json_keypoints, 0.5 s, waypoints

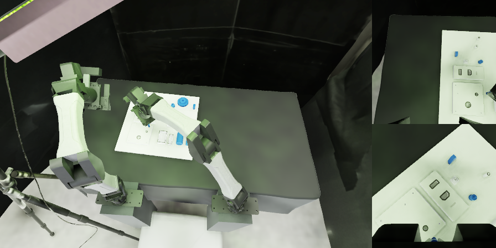R 330 166 88, 36 34 -87, 70 -71 1, 10. L 302 339 236, 55 0 -83, -1 -100 0, 74. Camera -170 -43 932, 52 3 -86, 6 -100 1
{"right": {"points": [287.1, 125.3, 192.6, 319.7, 176.6, 88.0, 340.6, 155.3, 88.4]}, "left": {"points": [235.8, 339.5, 336.1, 301.8, 292.4, 235.9, 302.5, 386.4, 236.3]}}

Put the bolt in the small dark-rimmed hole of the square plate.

{"right": {"points": [281.0, 139.8, 169.5, 316.1, 188.8, 65.3, 330.5, 174.9, 65.5]}, "left": {"points": [236.4, 339.7, 336.6, 303.3, 293.2, 236.8, 303.6, 387.2, 237.4]}}
